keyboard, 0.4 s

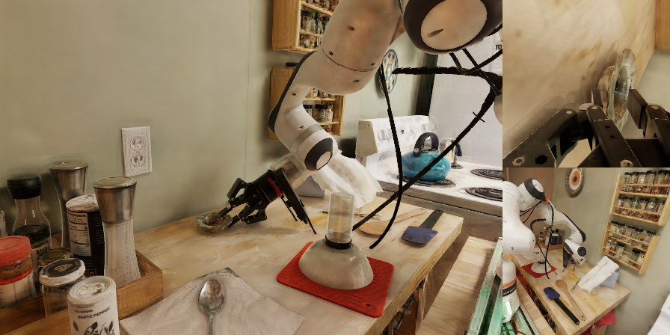R -54 310 736, -79 55 -27, -52 -84 -17, 32. Camera 336, 1 23 97, 100 -3 0

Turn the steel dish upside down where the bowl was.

> r3 j1 x1
